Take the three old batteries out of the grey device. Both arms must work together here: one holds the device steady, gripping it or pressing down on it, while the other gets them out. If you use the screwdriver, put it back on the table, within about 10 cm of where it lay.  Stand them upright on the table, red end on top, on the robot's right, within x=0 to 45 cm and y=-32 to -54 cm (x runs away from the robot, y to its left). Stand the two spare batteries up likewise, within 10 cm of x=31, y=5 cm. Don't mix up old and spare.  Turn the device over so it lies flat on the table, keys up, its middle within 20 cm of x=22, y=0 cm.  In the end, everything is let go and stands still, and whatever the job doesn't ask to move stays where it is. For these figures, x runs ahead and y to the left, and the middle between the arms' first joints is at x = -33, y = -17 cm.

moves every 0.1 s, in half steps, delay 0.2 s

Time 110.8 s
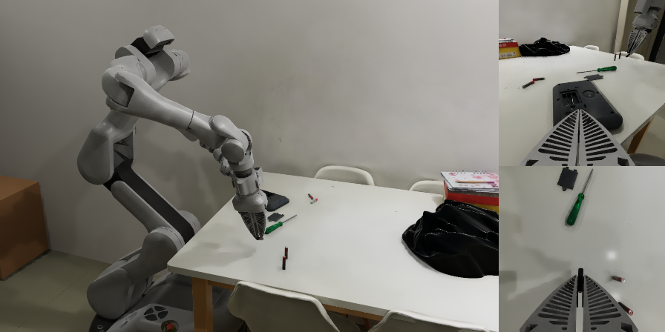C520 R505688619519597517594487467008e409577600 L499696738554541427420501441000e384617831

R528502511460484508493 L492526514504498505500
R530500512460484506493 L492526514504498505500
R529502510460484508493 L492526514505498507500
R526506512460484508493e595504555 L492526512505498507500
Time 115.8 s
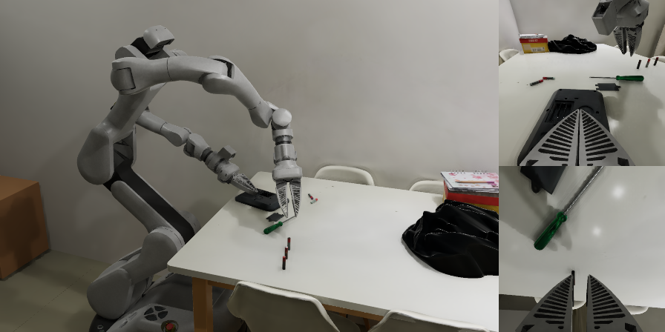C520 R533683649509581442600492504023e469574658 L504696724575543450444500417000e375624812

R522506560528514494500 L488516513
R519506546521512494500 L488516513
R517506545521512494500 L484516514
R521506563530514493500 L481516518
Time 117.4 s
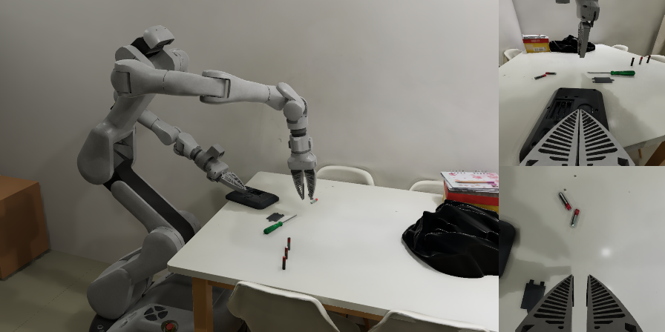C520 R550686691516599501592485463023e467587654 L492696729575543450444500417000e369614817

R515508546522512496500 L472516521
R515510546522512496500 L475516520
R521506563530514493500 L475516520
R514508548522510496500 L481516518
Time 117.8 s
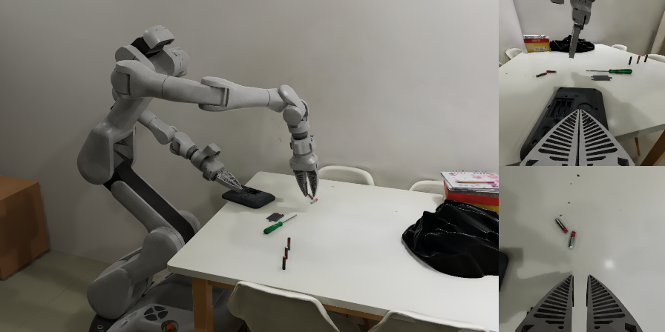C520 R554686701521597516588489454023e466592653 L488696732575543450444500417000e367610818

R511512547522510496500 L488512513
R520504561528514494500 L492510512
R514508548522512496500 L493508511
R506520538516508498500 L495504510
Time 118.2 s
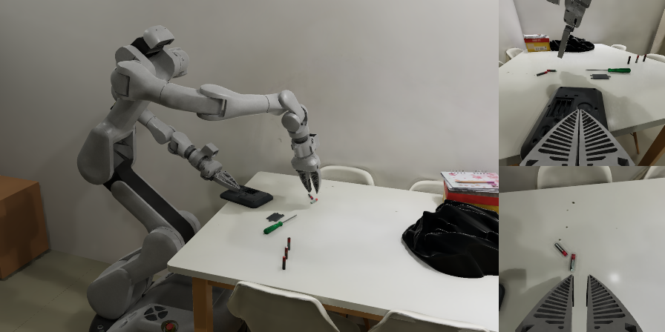C520 R559686711527591530583493445023e464598653 L486696733575543450444500417000e366609818

R509522535516506496500 L497500510
R507524530514506497500 L496496508
R504520522511506500500 L498496507
R502518512507504502500 L500492506
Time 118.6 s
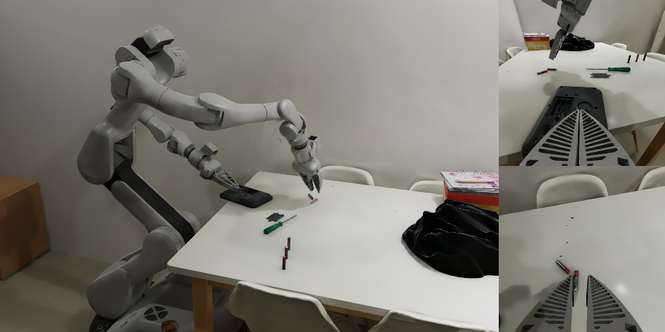C520 R562690719532587539580497440023e461604653 L485695733575544450444500417000e366607819

R501516508 L500490506
R498514507 L498490505
R497512503 L498492505
R498512501 L500494504
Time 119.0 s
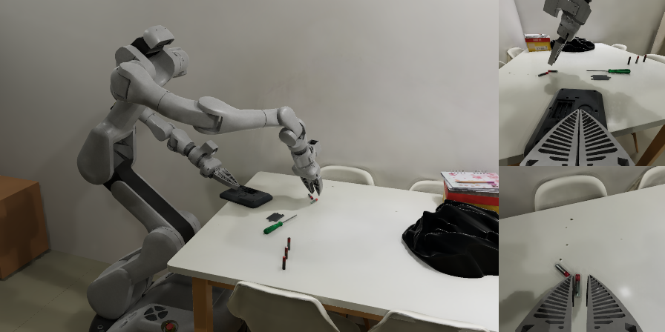C520 R562693720533585541578500438023e460607655 L485693733575544450445500417000e365606819

R500512500 L500494504
R499512503 L497494503
R500510504 L497494503
R497506503 L497498503
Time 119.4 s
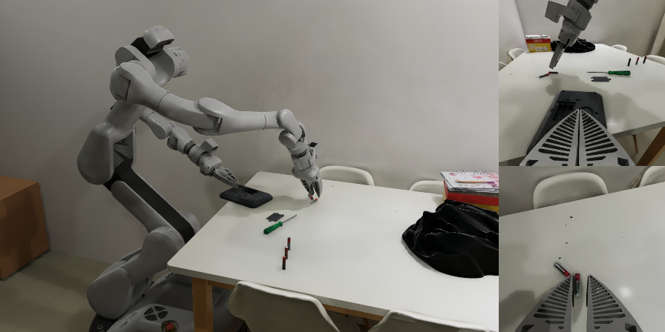C520 R562695720533585541578500438023e460608655 L485691734575544450445500417000e365605819

R497502503 L497502503
L497504503
L499502503
hold
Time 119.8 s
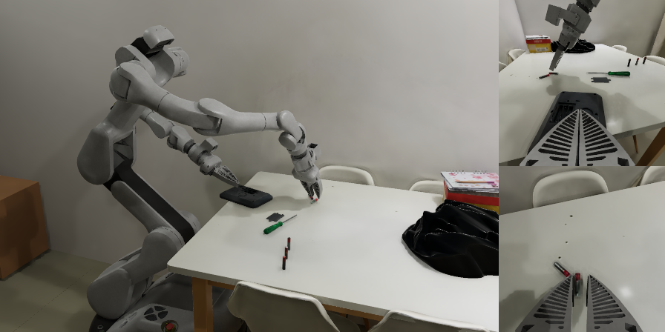C520 R562696720533585541578500438023e460609656 L485691734575544450445500417000e365604819

hold
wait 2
R497506503
R493512505
R495512504
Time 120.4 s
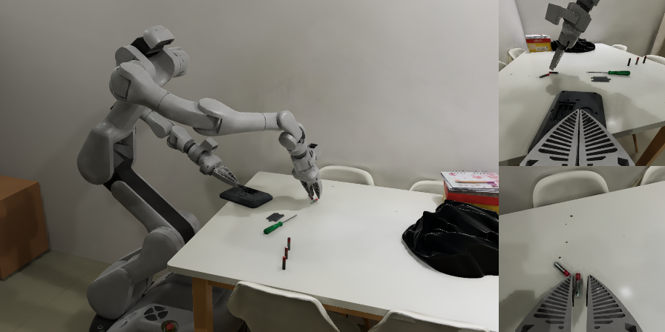C520 R562696721533585541578500438023e460609656 L485691734575544451445500417000e364604819

R498508501
R502508499
R502510499
R503508497
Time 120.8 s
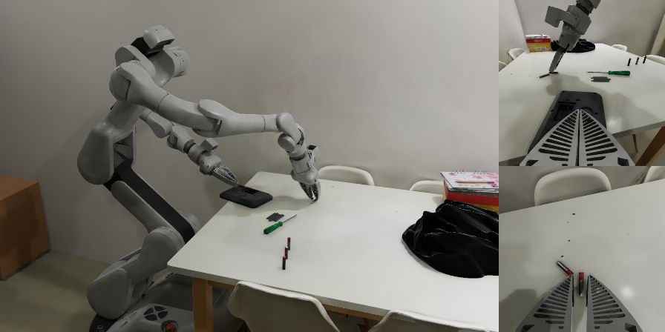C520 R561698722532585542579501438023e459610656 L485691734575544451445500417000e364604819

R502506495
R504506494
R504506494
R503506497
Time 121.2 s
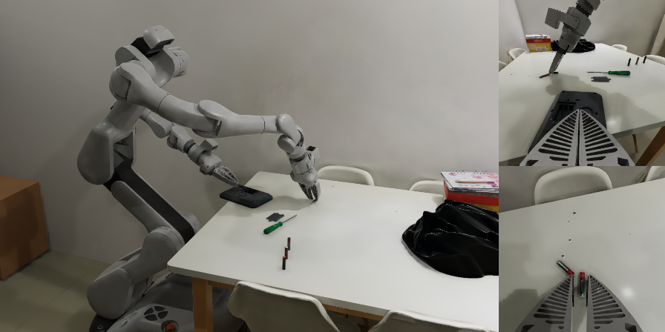C520 R561699722532585542579501438023e459611656 L485691734575544451445500417000e364604819

R503504497
R503502497
R503502497
hold
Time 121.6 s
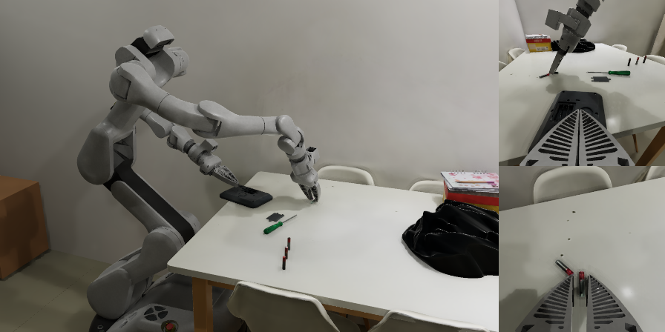C520 R561700722532585542579500438023e459611657 L485691734575544451445500417000e364604819

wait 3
R500500500499500498476
R500500500500500500476
R499500498500500500492
R499500498500500500493
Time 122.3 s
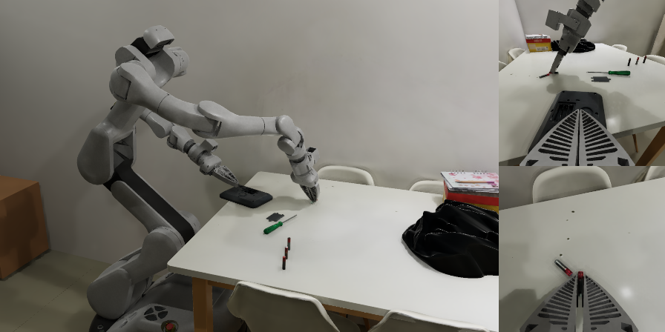C520 R561700722533585541579500438008e459611656 L485691734575544451445500417000e364604819

R499500498500500500493
hold
hold
R500480500
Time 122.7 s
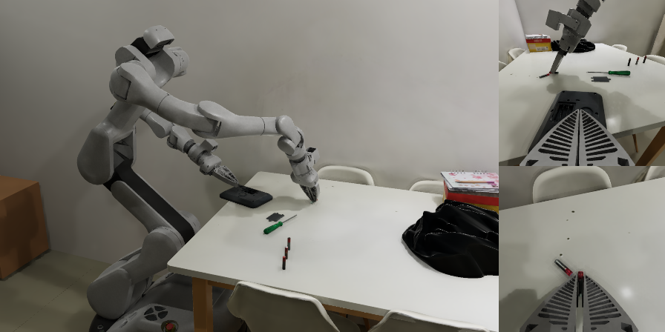C520 R561700721533585542579500438008e459611656 L485691734575544451445500417000e364604819

R502460499
R494444477499496498493
R483442453499492498493
R476464434500488500493
R473486427500488500493
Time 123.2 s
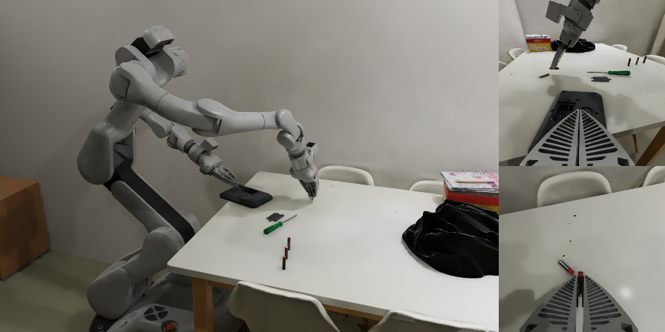C520 R560695721532585541579500439008e459609653 L485691734575544451445500417000e364604819

R475494426502488499493
R485494454502492499493
R487494454499492498493e479502467
R476496447499488498493e475502460
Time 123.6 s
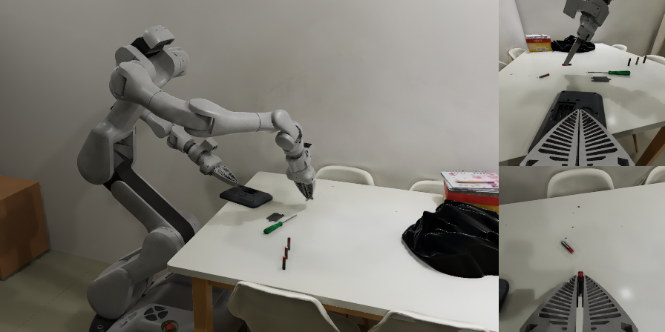C520 R554691706528585544584500447008e455606638 L485691734575544451445500417000e364604819

R467500433503488501493
R480500456501494502493
R485496454500494500493
R476496447499488498493
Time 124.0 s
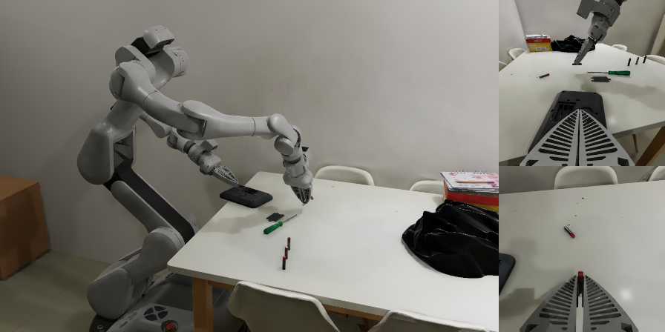C520 R549691696525585546588500452008e450605631 L485691734575544451445500417000e364604819

R472498429499488498493
R484494457502492499493
R484494457502492499493
R477496443500490500493
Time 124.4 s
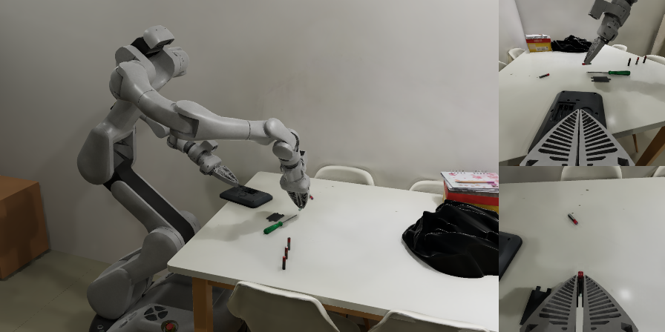C520 R544692686522585548591500459008e446604625 L485691734575544451445500417000e364604819

R470498426500488500493
R485496452499494498493e482504485
R485496454499494498493e483506487
R470502447501488502493
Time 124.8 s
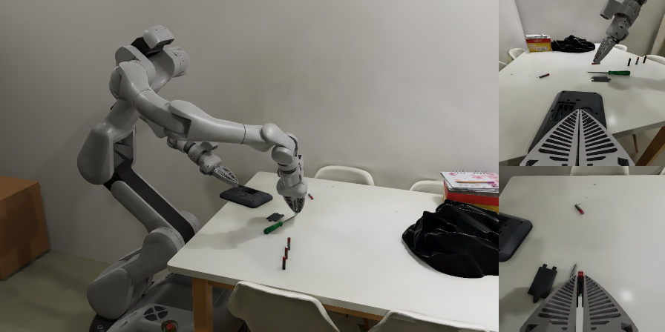C520 R540691676519585549594500465008e442603620 L485691734575544451445500417000e364604819

R467502429501488502493
R482500456500494500493
R485504459500494500493
R480506456500490500493
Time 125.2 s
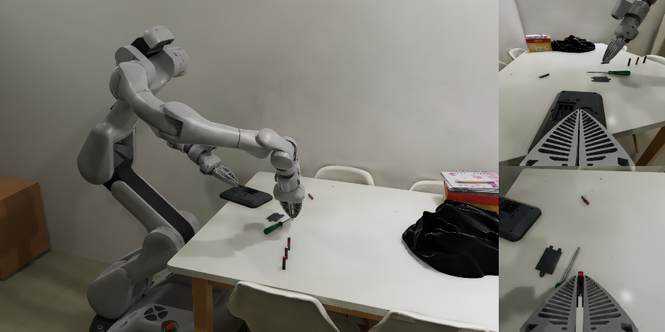C520 R535692666515585550596500471008e439603618 L485691734575544451445500417000e364604819

R480510452500492500493
R486508467
R491516482
R493522492500498500493
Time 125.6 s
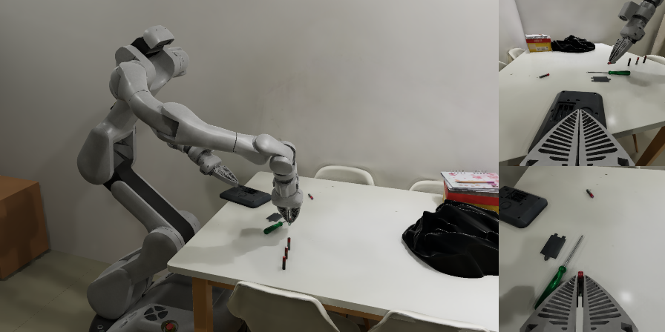C520 R532693658513585551597499476008e437604617 L485691734575544451445500417000e364604819

R494524496
R497520497
R499510498e507492502
R500508500e506488500
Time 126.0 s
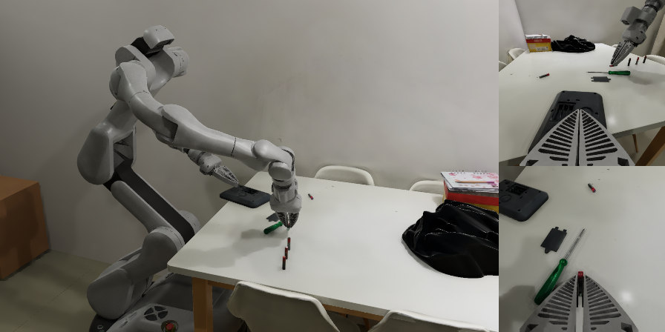C520 R531696656513585551597500477008e437605617 L485691734575544451445500417000e364604819

R510498498
R509502501
R504506500
R501508502
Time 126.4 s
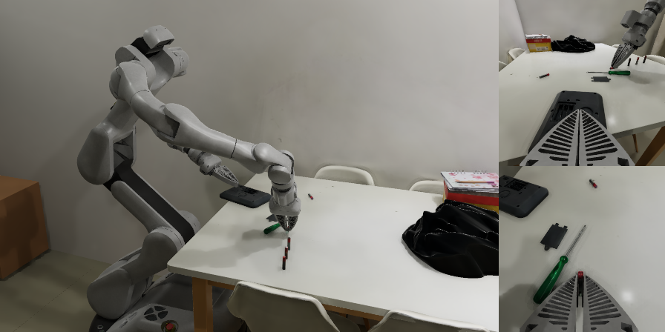C520 R530699656512585551597500477008e437605618 L485691734575544451445500417000e364604819

R501508502
R501506502
hold
hold
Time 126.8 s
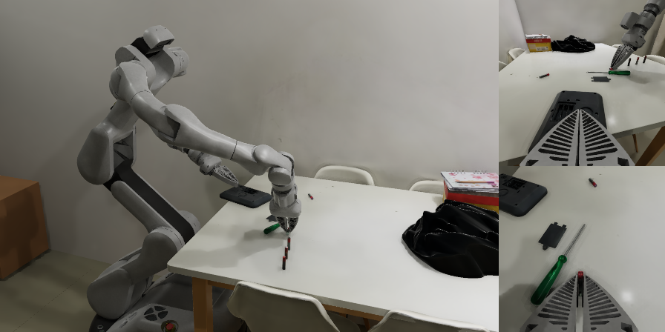C520 R530700656512585551597500477008e438605618 L485691734575544451445500417000e364604819

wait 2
R500500500500498500517
R500500500500498500517
R498500501501500502515
hold
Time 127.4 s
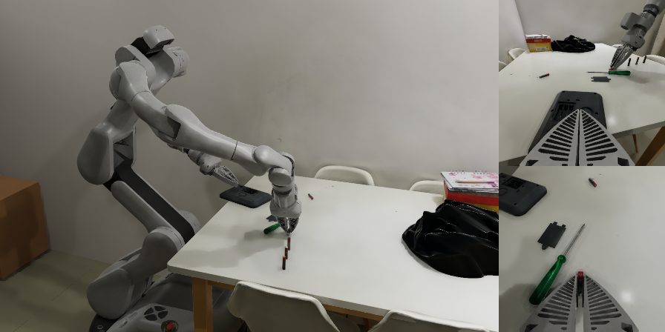C520 R531700656513585551597499477015e438605619 L485691734575544451445500417000e364604819

hold
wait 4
R502496499484500504500
R502492499469500507500
R507488502460498506500
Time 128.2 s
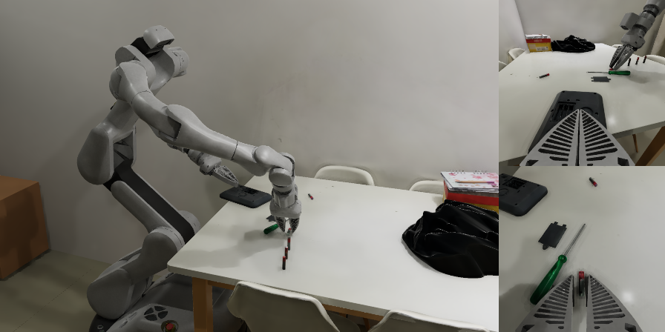C520 R530701656511586550597501477023e439605619 L485691734575544451445500417000e364604819

R510488503460498506500
R510490505460498506500
R512492504458498507500
R510494505458498507500
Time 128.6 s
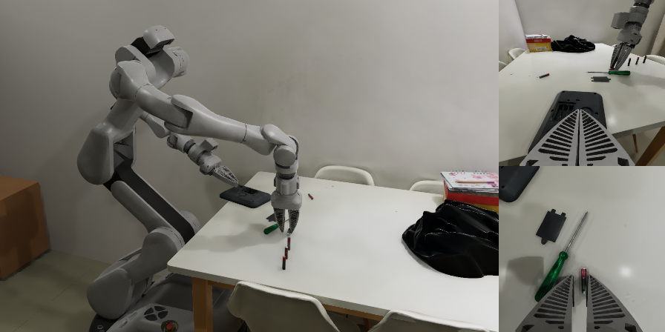C520 R529701655505597526597502477023e444598621 L485691734575544451445500417000e364604819

R509492507460498506500
R509492507460498506500
R509492507460498506500
R510492509464498507500
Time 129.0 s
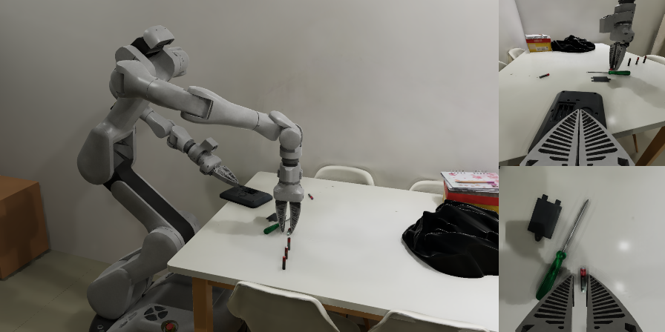C520 R529701655499600501597501477023e454594630 L485691734575544451445500417000e364604819

R511494507468498505500e542490595
R511498507482498502500e525486561
R516496509495496498500
R511498502
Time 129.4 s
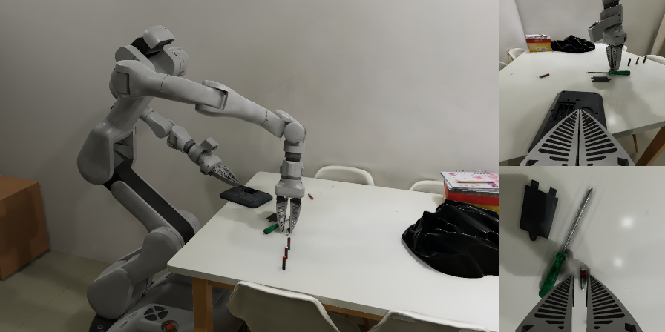C520 R529702655492597476597502476023e463593647 L485691734575544451445500417000e364604819

R506498498
R504498499
R504498499
R504498499
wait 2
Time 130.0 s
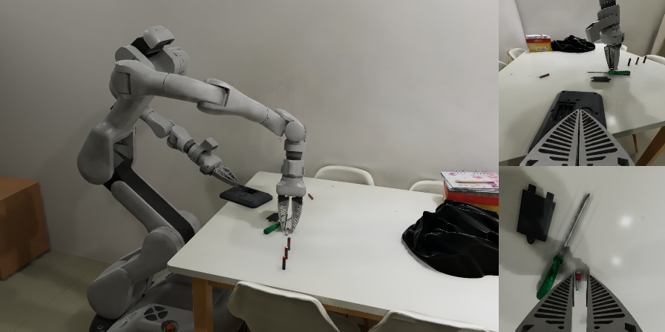C520 R530701656493596473597500478023e465592650 L485691734575544451445500417000e364604819

hold
hold
R500500500500500500477
R500500500500500500477
R500500500500500500492
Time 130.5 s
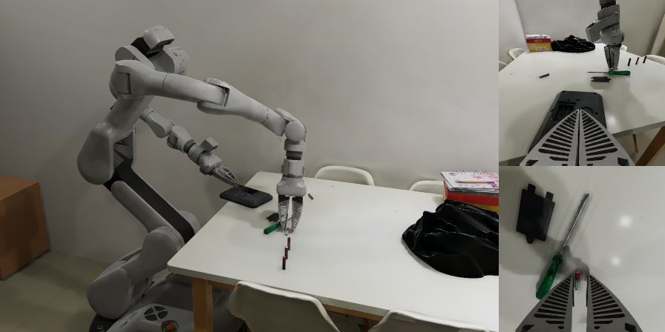C520 R530701656494596473598500478016e465592650 L485691734575544451445500417000e364604819

R500500500500500500492
R500500500500500500492
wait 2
R500480500503502497492
R501460502508504493492
R507442502518510485492
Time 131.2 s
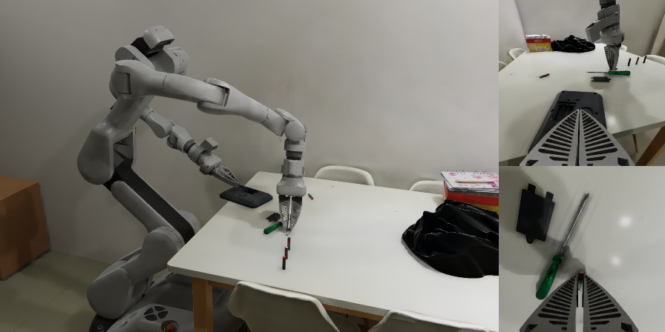C520 R530701656494596474598500478008e464591648 L485691734575544451445500417000e364604819

R509434501527514480492
R515450507530518478492
R523470515530518478492
R524494530531516480492
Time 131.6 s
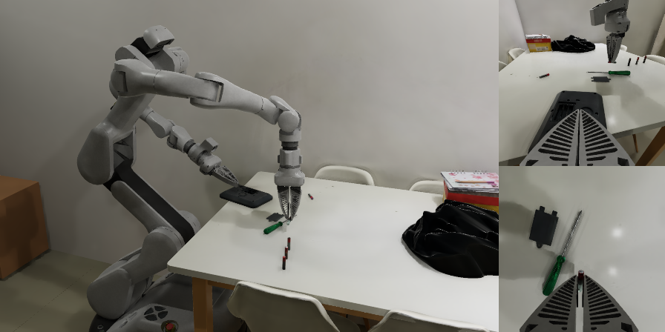C520 R532690659504599488596493472008e460585635 L485691734575544451445500417000e364604819

R524506536531516480492
R523514540532516482492
R522516543532516482492
R523516545531516480492
